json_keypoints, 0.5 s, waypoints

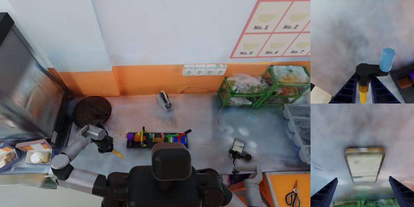R 230 -575 56, 39 -27 -88, 54 84 -2, 90. L 297 339 72, -6 -13 -99, 85 -53 2, 24. Camera -100 49 1320, 53 -3 -85, -5 -100 1
{"right": {"points": [182.4, -542.0, 161.3, 199.7, -621.1, 57.0, 259.4, -528.2, 54.9]}, "left": {"points": [304.3, 354.7, 190.4, 315.8, 327.4, 72.1, 278.8, 350.4, 71.2]}}

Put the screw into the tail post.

{"right": {"points": [182.2, -542.2, 161.3, 199.4, -621.5, 57.0, 259.4, -528.1, 54.8]}, "left": {"points": [364.5, 382.3, 212.3, 401.9, 354.3, 101.3, 382.5, 355.3, 96.4]}}
